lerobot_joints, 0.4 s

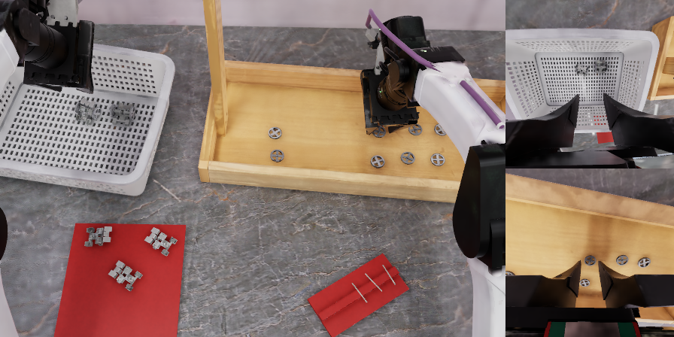R joints 9 135 113 -45 3 3, 512 -220 26, 39 3 -92, 11 -99 1, 36. L joints 1 121 116 -55 4 5, 497 307 152, 49 -6 -87, -9 -100 2, 49. Camera -23 -3 841, 47 2 -88, 3 -100 0
{"right_j1.pos": 8.9, "right_j2.pos": 135.4, "right_j3.pos": 112.9, "right_j4.pos": -45.1, "right_j5.pos": 3.2, "right_j6.pos": 3.1, "right_grip.pos": 42, "left_j1.pos": 1.0, "left_j2.pos": 120.8, "left_j3.pos": 115.8, "left_j4.pos": -54.9, "left_j5.pos": 3.7, "left_j6.pos": 4.6, "left_grip.pos": 58}

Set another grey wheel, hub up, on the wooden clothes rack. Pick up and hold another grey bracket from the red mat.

{"right_j1.pos": 8.9, "right_j2.pos": 135.8, "right_j3.pos": 112.4, "right_j4.pos": -43.8, "right_j5.pos": 3.3, "right_j6.pos": 3.0, "right_grip.pos": 43, "left_j1.pos": -6.4, "left_j2.pos": 105.9, "left_j3.pos": 99.4, "left_j4.pos": -53.2, "left_j5.pos": -7.4, "left_j6.pos": -14.7, "left_grip.pos": 57}
